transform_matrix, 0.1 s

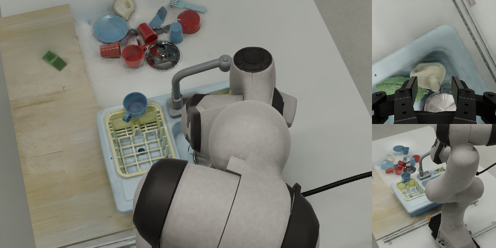R 255 -186 144, -6 -9 -99, -86 52 0, 42. Camera -243 109 1294, 45 -12 -88, -26 -96 0
matrix: -0.515 -0.855 -0.057 0.255 -0.851 0.518 -0.087 -0.186 0.104 0.003 -0.995 0.144; gripper: 0.042

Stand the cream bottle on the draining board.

matrix: -0.515 -0.855 -0.058 0.255 -0.851 0.518 -0.087 -0.185 0.104 0.005 -0.995 0.144; gripper: 0.038
